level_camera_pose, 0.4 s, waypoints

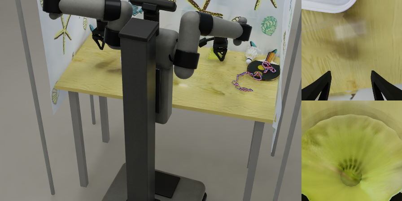R 359 1314 2066, 18 98 -4, 18 1 98, 43. L -222 1202 1996, 1 100 0, -43 1 -90, 56. Base. Camera 1332, 0 61 79, 100 0 0
R590829766518598496518501598043 L445800749501600500457501410056 B500500500

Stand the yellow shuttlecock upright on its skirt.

R588829767515599497519500598044
